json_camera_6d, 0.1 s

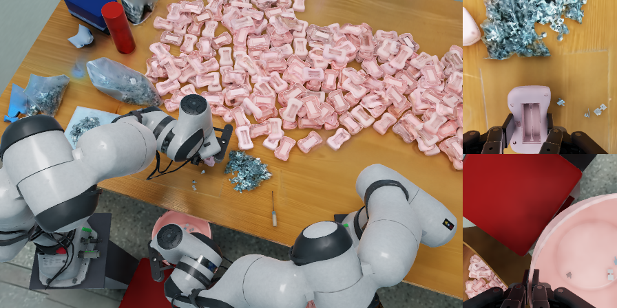R -146 370 1323, 3 46 89, -22 -86 45, 7. L -96 4 1346, 1 38 92, -29 88 -37, 43. Camera 1292, 1 -39 -92
{"right": {"position": [-0.146, 0.370, 1.323], "rotation": [-0.974, 0.211, -0.080, -0.224, -0.865, 0.449], "gripper": 0.007}, "left": {"position": [-0.096, 0.004, 1.346], "rotation": [0.956, 0.268, -0.118, -0.293, 0.884, -0.365], "gripper": 0.043}}

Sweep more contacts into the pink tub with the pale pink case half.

{"right": {"position": [-0.137, 0.370, 1.318], "rotation": [-0.974, 0.207, -0.087, -0.224, -0.860, 0.459], "gripper": 0.000}, "left": {"position": [-0.080, -0.001, 1.375], "rotation": [0.954, 0.282, -0.103, -0.299, 0.876, -0.377], "gripper": 0.032}}
